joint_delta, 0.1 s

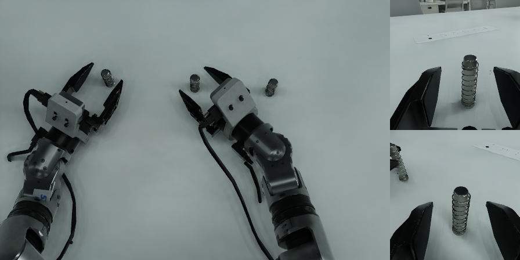R joints -40 -9 20 45 17 -13 28, 377 -4 40, 67 71 -23, 72 -69 -1, 52. L joints -34 36 -45 53 -57 -43 -21, 378 144 44, 88 -47 -3, -47 -88 0, 51. Camera 111 -13 969, 20 1 -98, 5 -100 0

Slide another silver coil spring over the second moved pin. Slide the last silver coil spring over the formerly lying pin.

R500499500499500501500501 L502506498488498505510501
